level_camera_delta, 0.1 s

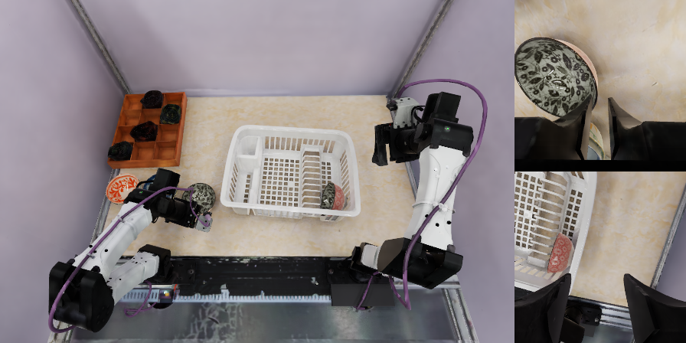R 337 670 418, -14 82 56, 98 4 19, 66. L -254 879 331, 37 92 15, -30 28 -91, 20. Camera 947, -2 87 48, 100 3 0

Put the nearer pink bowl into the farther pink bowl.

R500500500500500500501 L501436499497506491501
